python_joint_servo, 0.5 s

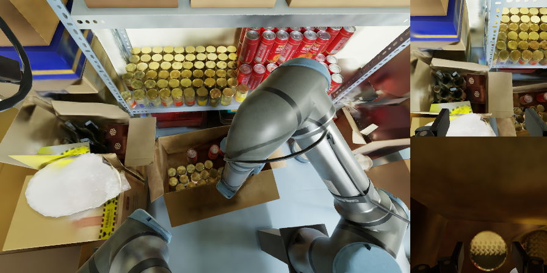R joints -48 -152 -124 -8 64 120, 447 -239 90, 14 -49 -86, -96 -26 0, 60. L joints -45 -53 -110 -85 72 40, 374 367 794, 49 2 -87, 2 -100 -1, 87. Camera 148 58 1026, 41 -8 -91, -9 -100 4
right.servo_j([-0.834, -2.654, -2.161, -0.136, 1.112, 2.092])
right.gripper.move(0.060)
left.servo_j([-0.794, -0.930, -1.912, -1.485, 1.253, 0.693])
left.gripper.move(0.087)

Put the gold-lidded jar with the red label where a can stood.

right.servo_j([-0.833, -2.695, -2.139, -0.116, 1.114, 2.093])
right.gripper.move(0.061)
